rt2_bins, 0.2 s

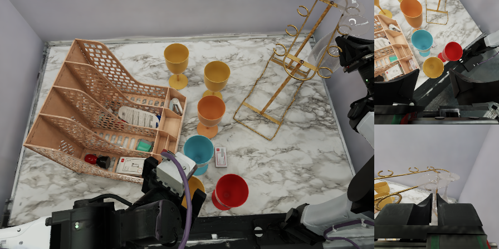R 456 -443 307, 92 31 24, 29 -95 8, 9. L 100 -2 237, 57 -58 -58, -62 -77 17, 87. Camera 17 -9 797, 40 -1 -92, -5 -100 -1

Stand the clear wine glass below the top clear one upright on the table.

0 106 124 132 135 133 124 255 130 128 134 114 135 142 0
